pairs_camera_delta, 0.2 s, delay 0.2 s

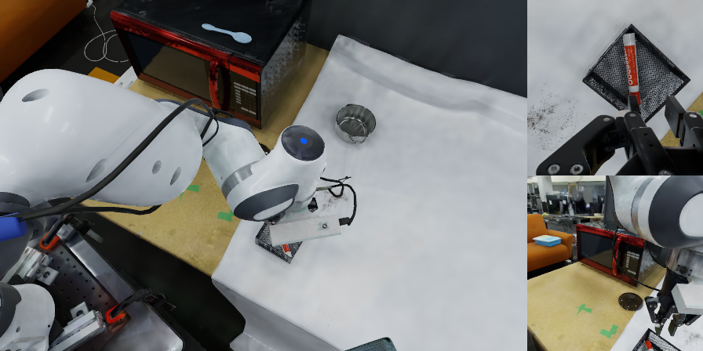R 49 110 833, -4 47 88, -98 14 -11, 31. Camera 943, 0 -45 -89

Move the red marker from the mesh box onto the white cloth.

position x=+4 y=+32 z=+54 rotation rx=+1.5 ry=-1.9 rz=-7.0 grip=+1
